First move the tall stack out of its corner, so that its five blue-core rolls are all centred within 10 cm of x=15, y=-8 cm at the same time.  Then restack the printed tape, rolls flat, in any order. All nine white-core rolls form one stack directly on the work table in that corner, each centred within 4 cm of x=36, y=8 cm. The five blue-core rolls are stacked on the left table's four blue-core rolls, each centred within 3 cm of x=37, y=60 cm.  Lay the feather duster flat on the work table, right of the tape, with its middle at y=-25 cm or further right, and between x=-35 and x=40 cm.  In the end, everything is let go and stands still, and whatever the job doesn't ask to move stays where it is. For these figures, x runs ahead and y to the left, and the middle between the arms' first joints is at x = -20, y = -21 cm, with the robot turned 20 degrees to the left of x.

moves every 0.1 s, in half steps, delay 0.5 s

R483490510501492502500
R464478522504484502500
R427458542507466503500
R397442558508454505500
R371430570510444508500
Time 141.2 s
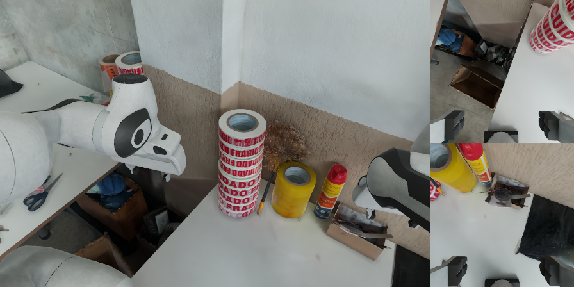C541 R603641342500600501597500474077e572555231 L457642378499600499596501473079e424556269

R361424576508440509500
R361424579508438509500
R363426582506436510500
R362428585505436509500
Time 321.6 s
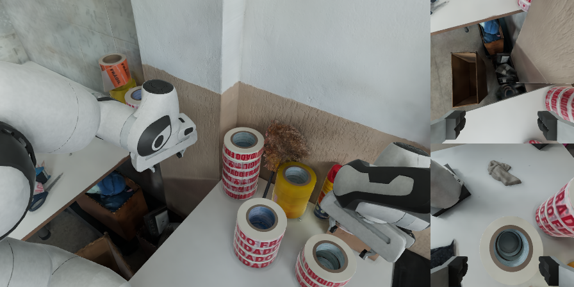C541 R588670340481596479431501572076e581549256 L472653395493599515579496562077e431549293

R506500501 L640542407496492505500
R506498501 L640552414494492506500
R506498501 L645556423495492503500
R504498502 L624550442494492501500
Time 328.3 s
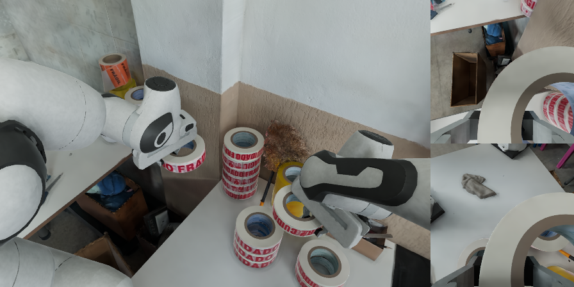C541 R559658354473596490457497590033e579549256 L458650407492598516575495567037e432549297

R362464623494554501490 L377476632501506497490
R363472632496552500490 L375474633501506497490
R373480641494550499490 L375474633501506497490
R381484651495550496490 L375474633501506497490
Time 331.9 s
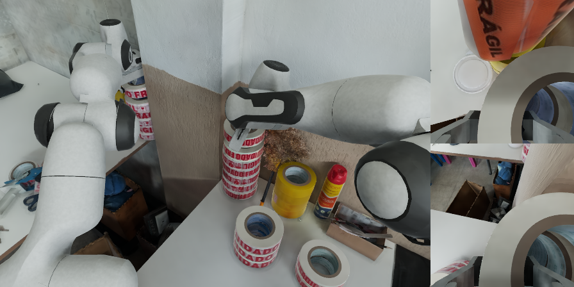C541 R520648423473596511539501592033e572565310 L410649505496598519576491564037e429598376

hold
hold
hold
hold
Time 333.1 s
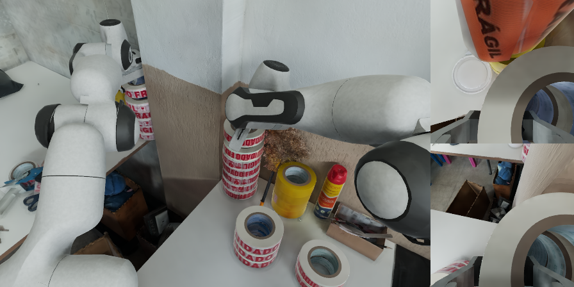C541 R520649423473596511539501592033e572565310 L410650505496598519576490564037e429599377

R498514504504502500540 L499512503506500501540
R498510504504502500540 L501508502506500501540
R498512501503500501522 L501510497501500502520
R497512499 L501512494
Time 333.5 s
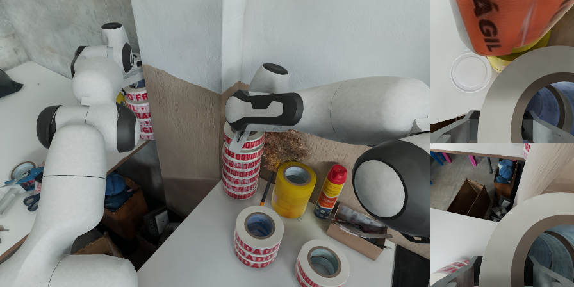C541 R520652423473596509538502592034e572566311 L411654505497598517576491564037e429600377

R497514499 L501514494
R498514497 L501514494
R498514497 L500514493
R498486497 L497486488
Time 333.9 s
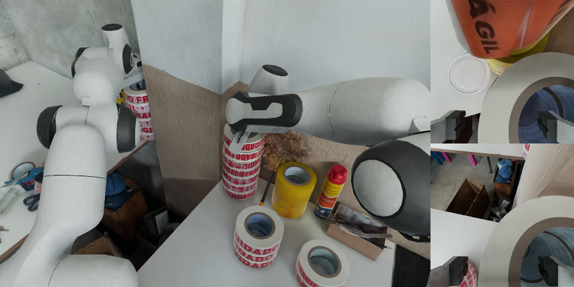C541 R520652424473596510539501592076e572566312 L411653506496598520576490564078e429600377

R497456499 L492456486
R497420495 L482424478
R496392490 L471404468
R489400455497492499500 L454418441
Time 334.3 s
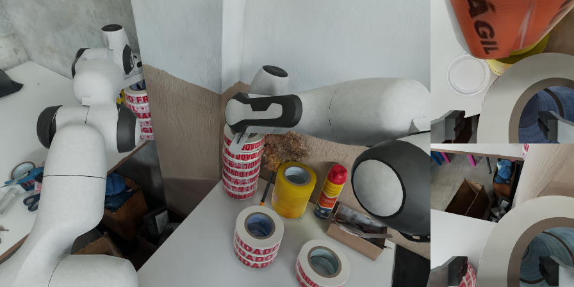C541 R520653424473596511539501592076e572566311 L411654506496598520576490564078e429600377

R481418423496486500500 L442440421494502501500
R476446374496476500500 L425460389492504502500
R476468336496468500500 L415472367492504502500
R513488316494462501500 L434484348493506504500
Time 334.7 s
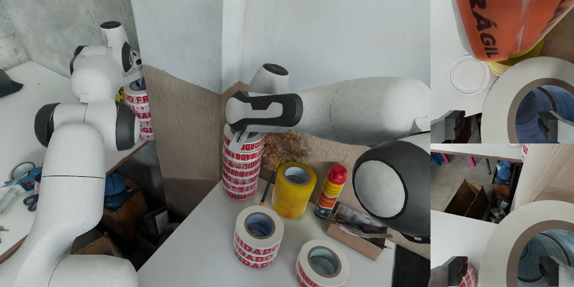C541 R520647424473595512539499592076e572564309 L410647506496597522576488564078e429595375

R551498311496460500500 L459492335493506504500
R603512328498460501500 L518508334496506505500
R636522343498462501500 L567522339496506505500
R653530356499462503500 L609534349497506507500
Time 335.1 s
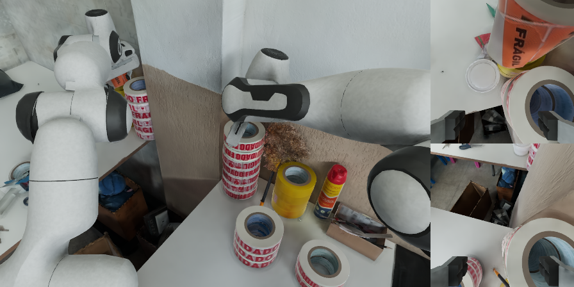C541 R515638413473596510530499595076e572559300 L401638496496598521575489566078e428582367

R655532362499464503500 L630542356497504507500
R650530366499464506500 L634544363499504506500
R644528367499462506500 L630542371500502507500
R637526368500462507500 L624540374501502506500
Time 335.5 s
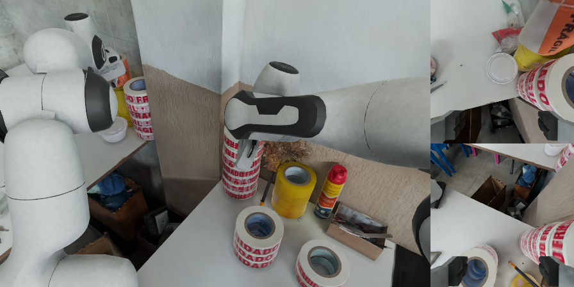C541 R526641389472596502509500600076e574551281 L400639473496598519575490565078e430565350

R634526371500462507500 L620536379501500506500
R631530373500462507500 L619532380
R632534374501462506500 L618528383
R622552382502456503500 L616526384501500506500
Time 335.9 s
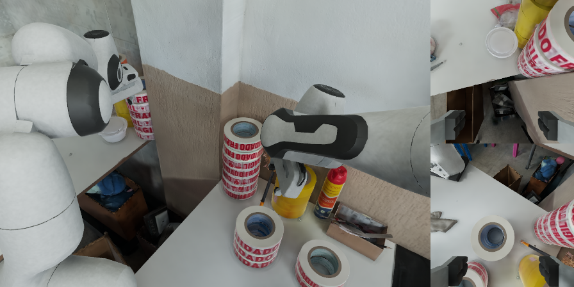C541 R550648372474596496491502600076e576549266 L422647454495598517576493564078e434556335

R613568390502450503500 L616524384501500506500
R591590407500438504500 L615520385503500505500
R576606425502428503500 L613518386503500505500
R558620445502424503500 L610516385503500505500
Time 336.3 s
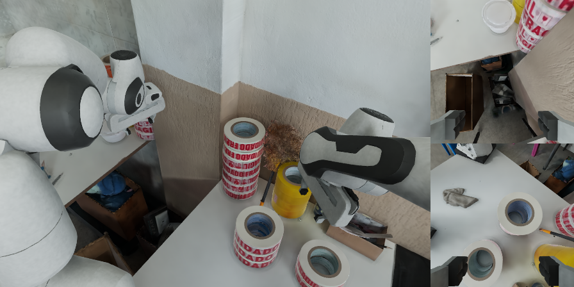C541 R569654358473596492476502597076e578549256 L439653439494598516576494564078e435552324

R548634459499424503500 L611514387503500505500
R535618474497436502500 L610512388505500504500
R526598484497448502500 L611512390505500504500
R515562498497466502500 L612514391505500504500
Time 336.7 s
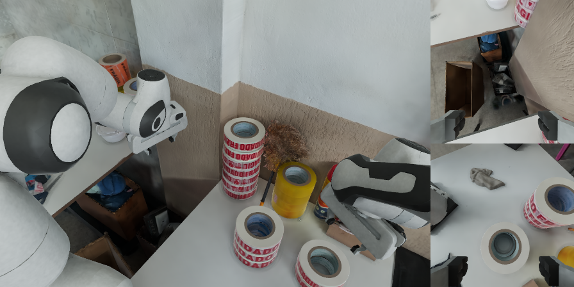C541 R584666343476596485451501587076e580549254 L459659420493599515577496564078e436550314

R509532504499480503500 L615516394503500505500
R505510509499490503500 L617522397503500505500
R505498511501494502500 L622526401
R504494514 L624534405
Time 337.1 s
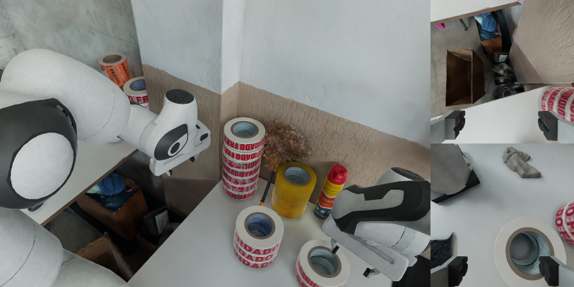C541 R590684336482596478426501567076e582549265 L478663401491599515577497564078e437549306

R503494512 L628542407
R502496511 L628550414500498504500
R501498506 L630554422
L615546446
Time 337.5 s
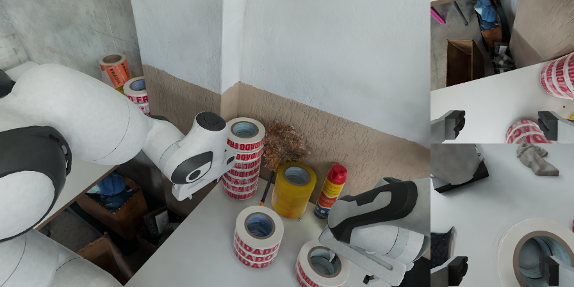C541 R591688335483596476421501562076e583549272 L496667382490598515577498564078e439549302

L599538467
L571526494
L550514512
L534506521
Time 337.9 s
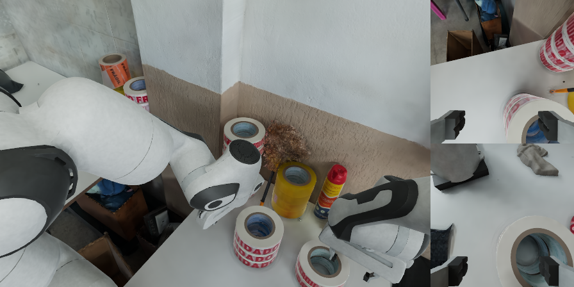C541 R591687337483596477420500560076e584549272 L513674362488598517577499564078e444549303

L530502522
L525500522
L525500522
L521500520
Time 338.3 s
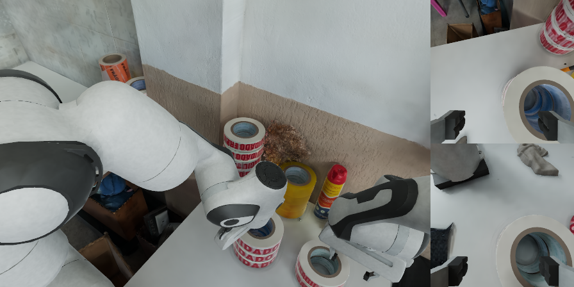C541 R591688337483596477420501560076e584549272 L521677357487598516576500564078e448550307

L515502517
L506502510
L500502504
hold
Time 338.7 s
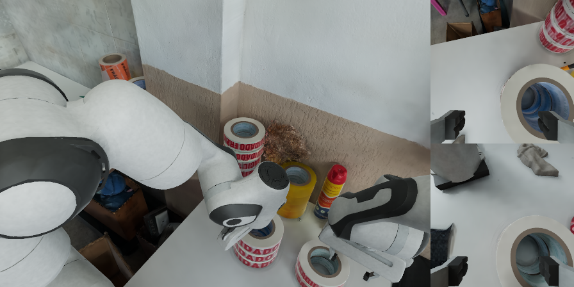C541 R591688337483596476420501560076e584549272 L522677358488598516577499564078e449550309

L494496499
L493494497
L496494498
L496494498
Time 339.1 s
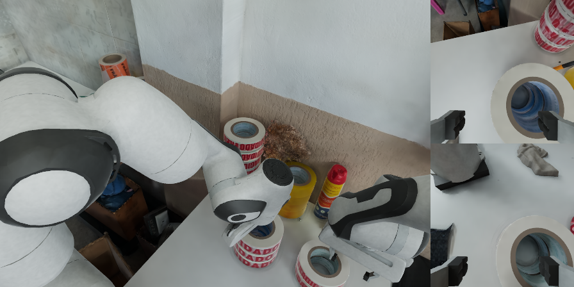C541 R591688337483596476420501560076e584549272 L525678360488598516576499564078e451551312

L498494497
L498494497
L498494497
L498496497
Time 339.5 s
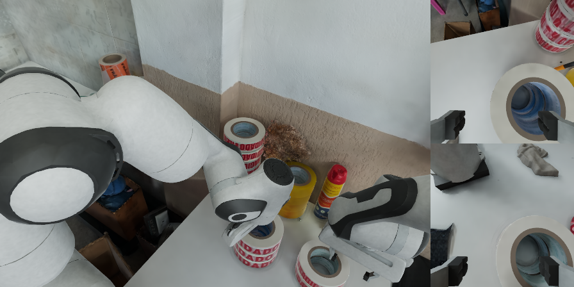C541 R591688337483596476420501560076e584549272 L524678360487598515576500565078e451551312

L498498497
L498500497
L497502495
L497502495
L498502497
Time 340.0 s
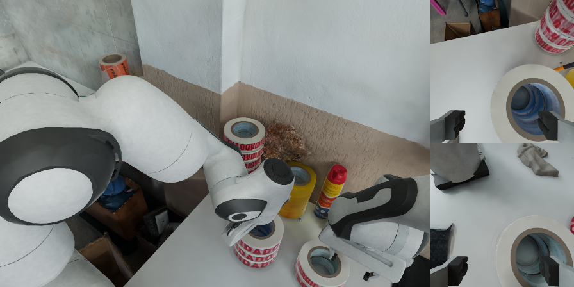C541 R591688337483596476420501560076e584549272 L524678360487598516576499565078e451551312

hold
hold
hold
hold
R499522506 L499524503
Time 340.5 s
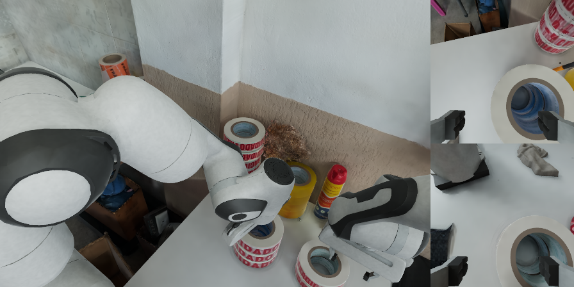C541 R591688337483596476420501560076e584549273 L524678360487598516576500564078e451551311

R496544512 L498548504
R496574512 L500578504
R494598513 L506604506
R493604511 L509610506495500496500
R495600510 L511608507492500495500
R496566512 L516572507492500495500
R495532515 L520534509495498496500
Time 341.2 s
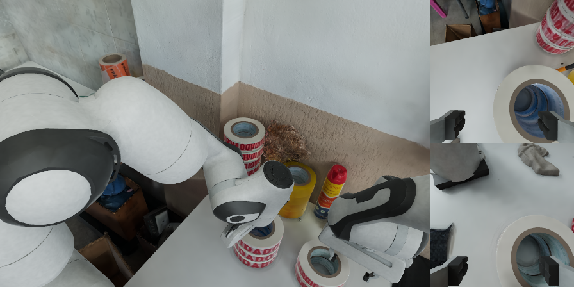C541 R591690337484596476420501560076e584550277 L523680360486597518577499564078e452552314

R493512516503500501460 L523512511497500495460
R492502514506500501460 L522502512500500496460
R492502510504500502460 L518504510500500496460
R493504507504500502460 L514506508498500497460
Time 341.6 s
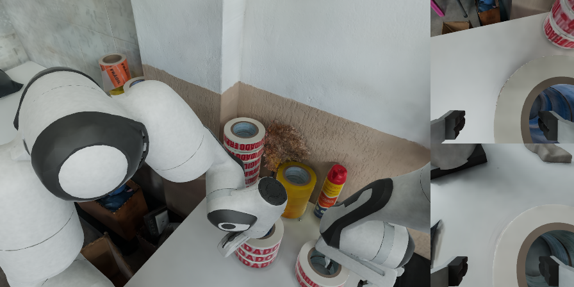C541 R591702336483595475420502560076e585553288 L521693359486597517577500564078e457555321

R491504505504500502467 L513508506498500497465
R491504505504500502467 L513508506498500497465
R491504505504500502467 L513508506498500497465
R493496504 L511484507
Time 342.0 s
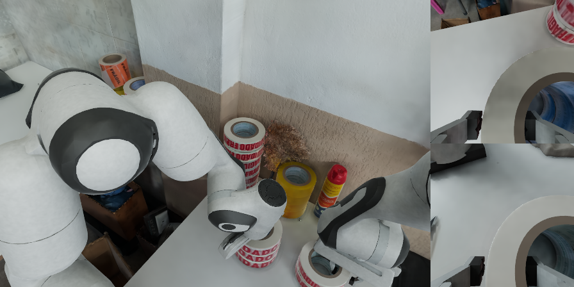C541 R592703338484595475420502560033e585554292 L522694360486598516577500564036e459556324

R497490502 L509462506
R499482503 L484436519
R499476503 L459414532
R499468503 L419390555
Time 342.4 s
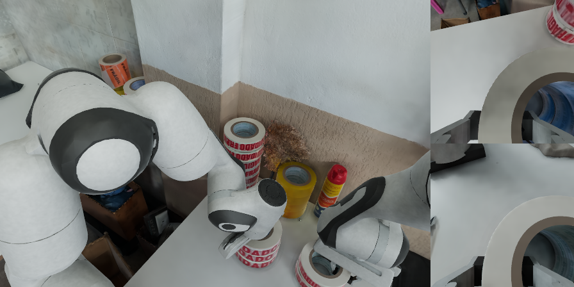C541 R591703338483595475420501560033e585554292 L522694360486598516577500564036e459556324

R500462500 L383374570506502501490
R499444498 L359366575508502502490
R500426496 L347364576508502502490
R483398503499514498490 L343372573506502501490
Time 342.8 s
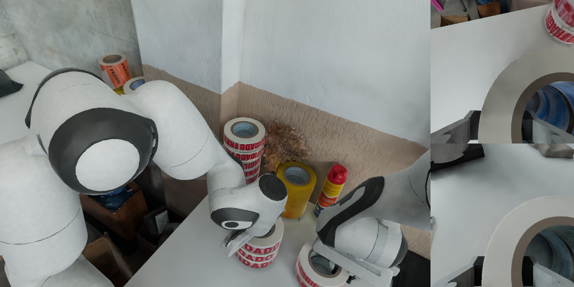C541 R591703338483595476420501560033e585554292 L524691362488598513576500565036e456554321

R469378510501530497490 L345380569
R438362524500542496490 L346394571504502500490
R409354539500550496490 L349406574
R385358550501552497490 L349420579
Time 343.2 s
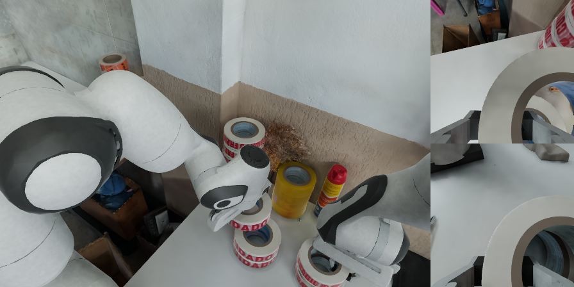C541 R590699339482595476419499559033e584553287 L509675375489598515576499565036e446550311

R371364558501554497490 L351430582501502497490
R371370561499554498490 L354438587
R372376563499554498490 L358442594
R376378565498556501490 L363444601502504499490
